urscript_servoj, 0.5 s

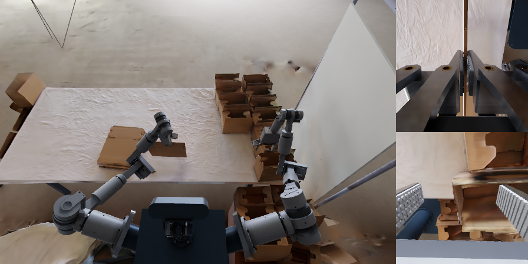R joints -55 76 121 -106 21 147 -1, 459 -420 231, 1 0 -100, -1 -100 0, 81. L joints 11 111 -76 -82 -25 137 28, 461 116 292, 20 0 -98, -98 3 -20, 3. Camera -155 -49 1306, 56 1 -83, 1 -100 0
servoj([-0.9579, 1.3297, 2.1056, -1.8516, 0.3646, 2.5604, -0.0109]) # right
rq_move(0) # right
servoj([0.1868, 1.9412, -1.3188, -1.4274, -0.4425, 2.3941, 0.4910]) # left
rq_move(245) # left

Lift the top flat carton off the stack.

servoj([-0.9538, 1.3317, 2.1015, -1.8459, 0.3610, 2.5561, -0.0089]) # right
servoj([0.0856, 1.8613, -1.3632, -1.2284, -0.7240, 2.3890, 0.4699]) # left
rq_move(255) # left
